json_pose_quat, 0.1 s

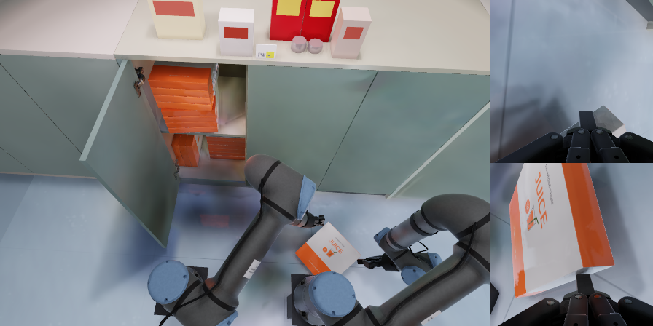R 206 -509 104, 13 65 -74, 43 -71 -55, 0. L 376 -344 104, 15 -71 -68, 14 -67 73, 0. Camera -111 7 1454, 51 3 -86, 7 -100 0
{"right": {"position": [0.206, -0.509, 0.104], "rotation": [0.330, -0.916, -0.184, -0.137], "gripper": 0.000}, "left": {"position": [0.376, -0.344, 0.104], "rotation": [0.395, 0.913, 0.094, 0.041], "gripper": 0.000}}

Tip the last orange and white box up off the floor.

{"right": {"position": [0.211, -0.497, 0.118], "rotation": [0.332, -0.915, -0.185, -0.138]}, "left": {"position": [0.377, -0.335, 0.119], "rotation": [0.397, 0.913, 0.091, 0.039]}}
